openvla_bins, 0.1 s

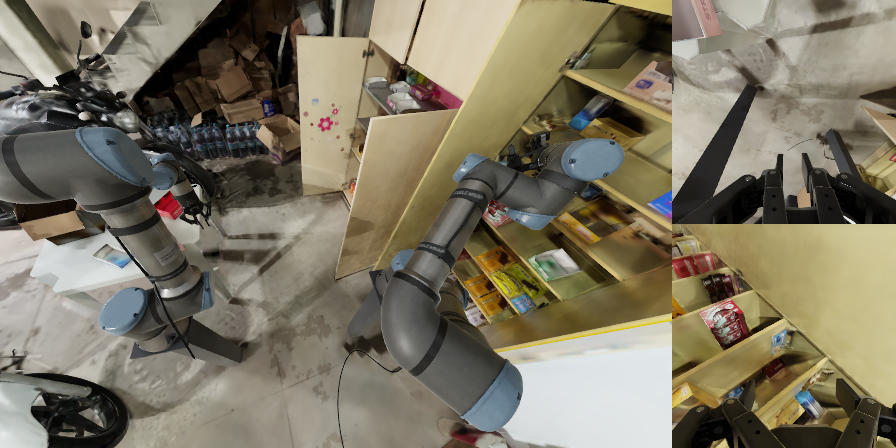R 603 -197 665, 43 -26 86, -29 -95 -14, 88. L -602 5 998, 19 81 55, 72 -50 49, 24. Camera 1078, 11 -60 -79

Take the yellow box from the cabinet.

139 134 133 121 134 125 255 128 128 128 128 128 128 70
